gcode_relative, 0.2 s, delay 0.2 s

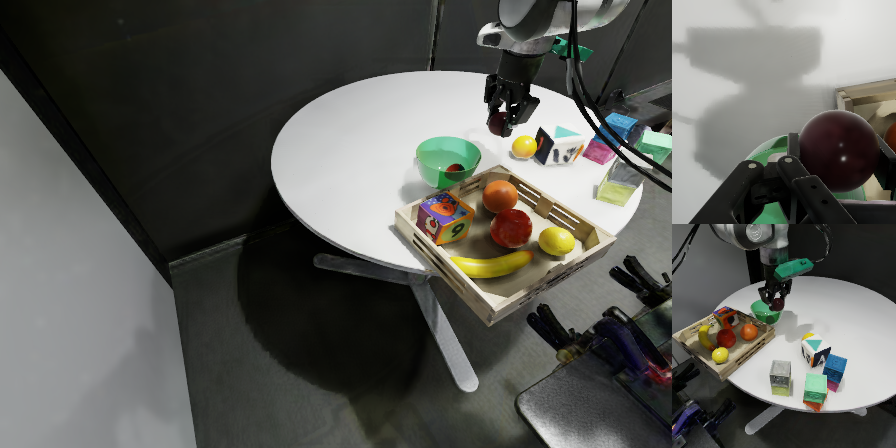R 621 -58 142, 2 2 -100, -99 16 -2, 53. Camera 145 538 554, 66 -25 -71, -42 -90 -8

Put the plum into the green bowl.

G91 G1 X10.2 Y25.9 Z-9.6 A0.1 B-0.2 C-6.6 S13.0
